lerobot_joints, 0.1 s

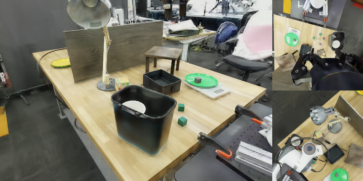R joints 8 -22 6 -133 4 105 -1, 389 115 385, -11 -1 -99, -21 98 2, 88. Camera 17 562 441, 69 -53 -49, -61 -79 -1
{"j1.pos": 8.2, "j2.pos": -22.1, "j3.pos": 6.5, "j4.pos": -132.9, "j5.pos": 4.0, "j6.pos": 104.9, "j7.pos": -0.9, "grip.pos": 100}

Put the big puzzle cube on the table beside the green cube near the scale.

{"j1.pos": 8.1, "j2.pos": -20.9, "j3.pos": 7.1, "j4.pos": -133.4, "j5.pos": 3.9, "j6.pos": 107.4, "j7.pos": 1.1, "grip.pos": 100}
